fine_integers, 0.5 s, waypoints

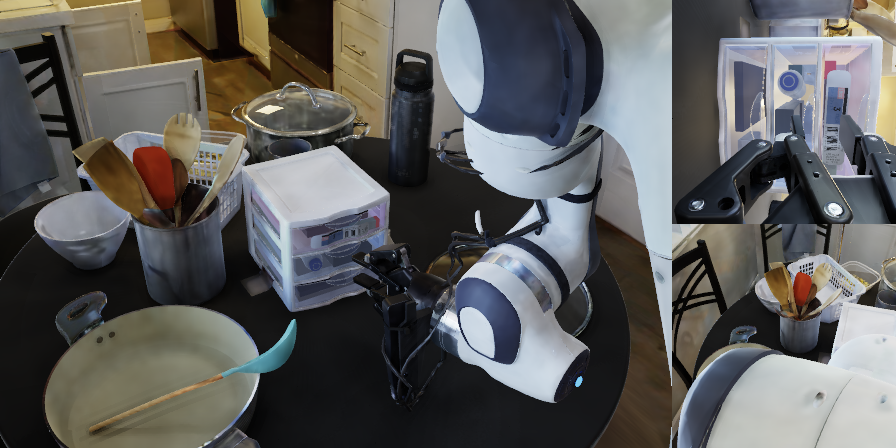R 621 -37 113, 94 29 -15, 15 2 99, 34. Camera -49 302 702, 76 -33 -56, -40 -91 0
62132,-3655,11261,11717,15447,13533,3362

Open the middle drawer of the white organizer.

62803,-4270,10319,11567,15224,13246,3429
